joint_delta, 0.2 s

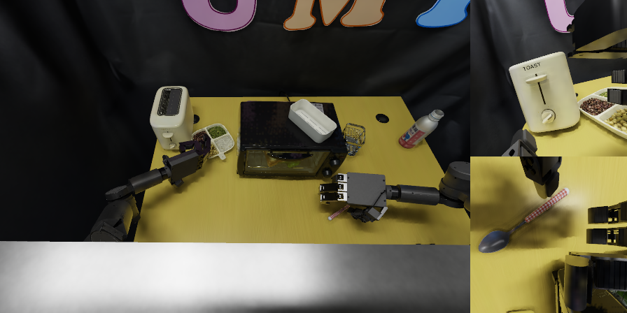R joints -89 59 -109 67 120 -71 49, 337 -355 71, 2 -1 -100, -65 -76 -1, 57, tips -59 -58 142, -74 -124 140, -49 -141 138, -6 -90 64. L joints -95 -111 -136 54 -59 -70 43, 546 215 90, 77 57 -27, 62 -77 14, 128, tips -62 47 147, -94 190 127, -73 218 120, -11 105 32. Torso joints 124. Base. Camera 61 0 805, 53 1 -85, 1 -100 0

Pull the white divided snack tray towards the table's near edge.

R500500500500500500500503t500499500i500500500m500500500r500500500 L498465500552552510385500t501499500i500501500m500500500r500500500 B500500500
